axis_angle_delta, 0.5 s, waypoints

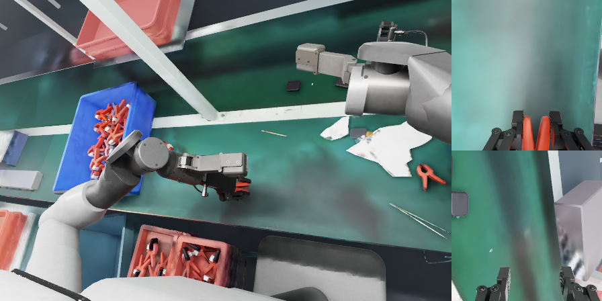R 558 -219 210, 78 -3 -62, 61 -16 78, 45. L 292 73 95, 2 -42 -91, -100 -5 0, 24. Camera 154 -202 710, 31 47 -83, 16 -88 -44

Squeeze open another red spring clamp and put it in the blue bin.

right position: -2.1 2.7 -1.2; rotation: 0.33 0.80 0.51 4.8
left position: 1.0 4.1 0.7; rotation: -0.67 0.09 0.73 2.4; gripper: 0.0
